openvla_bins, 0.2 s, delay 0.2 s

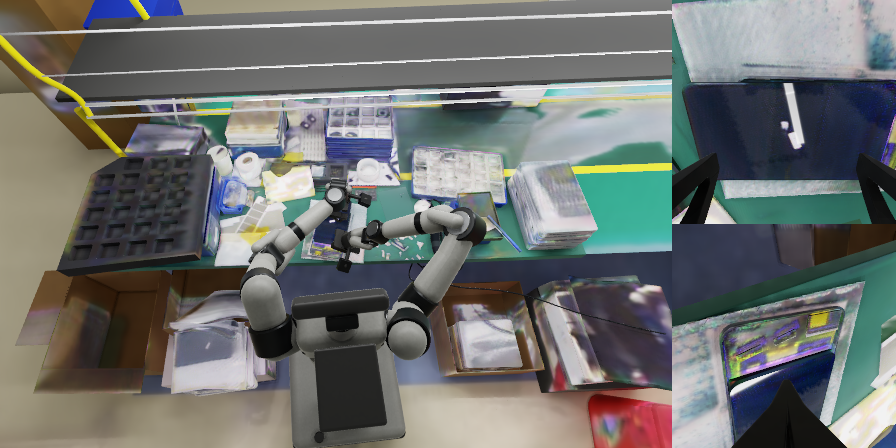R 2 83 1308, -45 26 85, -88 -31 -37, 0. L 19 -53 1349, 3 48 88, -18 87 -47, 89. Camera 1263, -2 -47 -88

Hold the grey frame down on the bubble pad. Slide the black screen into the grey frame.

128 128 128 128 128 128 0 129 128 128 128 128 128 252
